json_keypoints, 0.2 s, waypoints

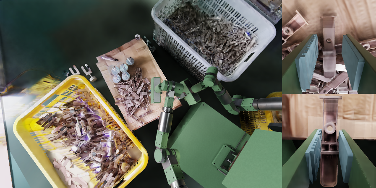R 363 -143 354, 13 29 -95, 91 -41 0, 19. L 533 -44 372, 13 9 -99, -59 81 0, 28. Camera 512 103 1309, 8 -11 -99, -80 -60 0
{"right": {"points": [347.5, -177.7, 468.0, 345.1, -134.5, 354.4, 381.0, -150.7, 354.3]}, "left": {"points": [517.2, -55.3, 490.3, 518.9, -24.7, 371.8, 546.8, -63.2, 371.8]}}

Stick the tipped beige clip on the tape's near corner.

{"right": {"points": [347.2, -176.8, 467.9, 354.2, -138.4, 354.0, 372.4, -146.7, 354.1]}, "left": {"points": [517.8, -53.2, 490.3, 519.2, -22.7, 371.8, 547.5, -62.0, 371.9]}}
